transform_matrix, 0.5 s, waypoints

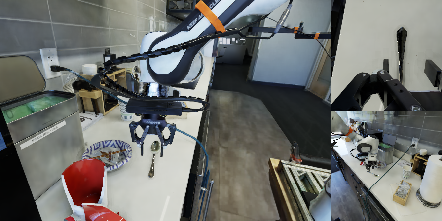R 541 61 48, -7 20 -98, 95 30 0, 57. Camera 370 468 387, 28 -87 -40, -94 -33 5
matrix: -0.291 0.955 -0.066 0.541 0.934 0.298 0.196 0.061 0.207 -0.004 -0.978 0.048; gripper: 0.057

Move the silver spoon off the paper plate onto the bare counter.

matrix: -0.290 0.955 -0.055 0.527 0.938 0.296 0.184 0.058 0.192 0.001 -0.981 0.116; gripper: 0.088
